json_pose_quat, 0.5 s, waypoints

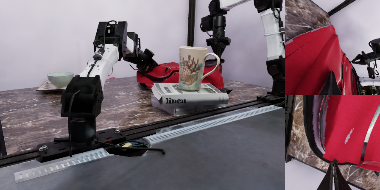R 306 -366 135, -19 16 -97, 91 40 -11, 5. L 469 -130 99, 12 -94 -33, -33 -35 88, 0. Camera -552 563 269, 83 -49 -25, -51 -86 -1
{"right": {"position": [0.306, -0.366, 0.135], "rotation": [0.124, -0.547, -0.827, -0.014], "gripper": 0.005}, "left": {"position": [0.469, -0.130, 0.099], "rotation": [0.560, 0.809, -0.105, 0.144], "gripper": 0.000}}

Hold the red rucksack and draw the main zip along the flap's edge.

{"right": {"position": [0.313, -0.376, 0.136], "rotation": [0.103, -0.558, -0.823, -0.005], "gripper": 0.000}, "left": {"position": [0.473, -0.124, 0.087], "rotation": [0.549, 0.819, -0.092, 0.144]}}
